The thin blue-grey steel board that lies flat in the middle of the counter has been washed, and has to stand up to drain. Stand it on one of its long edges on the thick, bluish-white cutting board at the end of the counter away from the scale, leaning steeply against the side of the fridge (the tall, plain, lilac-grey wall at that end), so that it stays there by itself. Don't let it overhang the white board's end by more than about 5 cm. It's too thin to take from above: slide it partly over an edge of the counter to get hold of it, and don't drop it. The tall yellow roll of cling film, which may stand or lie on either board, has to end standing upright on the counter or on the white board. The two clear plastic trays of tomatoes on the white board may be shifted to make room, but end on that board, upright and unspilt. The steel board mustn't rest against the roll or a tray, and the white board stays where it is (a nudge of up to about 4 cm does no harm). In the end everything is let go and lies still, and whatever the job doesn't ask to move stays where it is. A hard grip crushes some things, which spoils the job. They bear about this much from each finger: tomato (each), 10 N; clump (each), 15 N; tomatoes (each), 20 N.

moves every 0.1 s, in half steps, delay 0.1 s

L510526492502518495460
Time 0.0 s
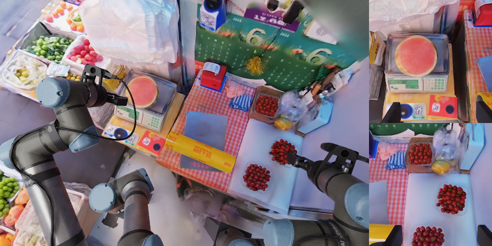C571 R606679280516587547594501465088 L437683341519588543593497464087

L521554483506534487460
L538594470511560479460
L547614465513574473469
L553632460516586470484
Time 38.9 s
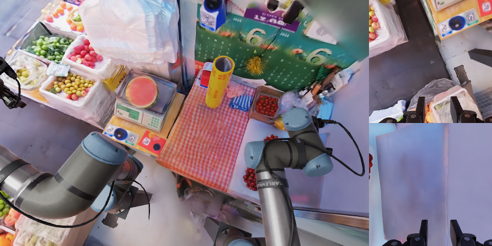C571 R633705284560577478572436473030 L342685334500600501573500431033

done
